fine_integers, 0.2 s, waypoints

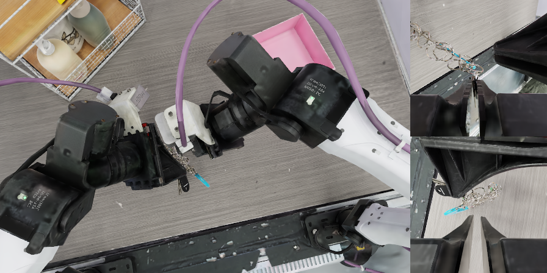R 222 6 238, -15 77 -62, 98 18 -1, 13. L 194 49 224, 15 -67 -73, -14 -75 65, 5. Camera 141 5 764, 18 -4 -98, -22 -98 0
22246,586,23826,-15015,-17977,-7181,1263,19444,4854,22433,24035,-965,2433,548

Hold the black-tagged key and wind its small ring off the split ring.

22349,625,23666,-15647,-17123,-7826,1242,20201,4206,23151,24014,859,3615,0
